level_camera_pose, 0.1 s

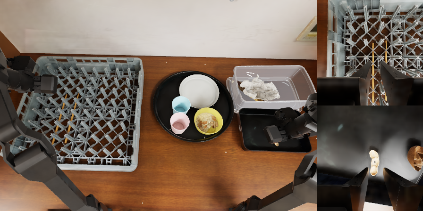R 486 761 230, -1 100 -1, 99 1 17, 24. L -438 606 376, 0 92 38, 100 1 -3, 13. Camera 805, -1 90 44, 100 1 0
R621690308499600499599501517024 L390651344500592538600501497013

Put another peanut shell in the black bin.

R621685307499600500599501517017 L390651344500592538600502497013
